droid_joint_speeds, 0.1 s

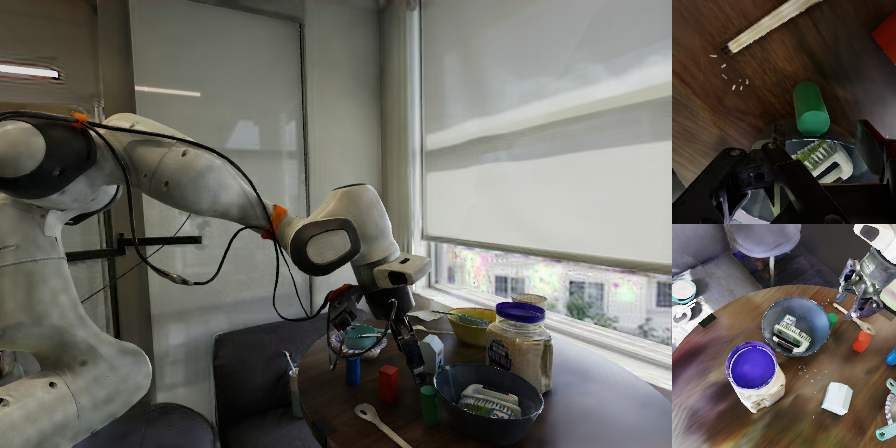R joints -50 -19 39 -136 8 139 11, 528 -105 98, 29 -15 -95, 44 90 0, 54. Camera 156 -548 397, 44 90 -6, 90 -44 -2

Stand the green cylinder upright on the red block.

[-0.04, 0.11, 0.05, 0.04, -0.10, 0.02, 0.13, 0.39]
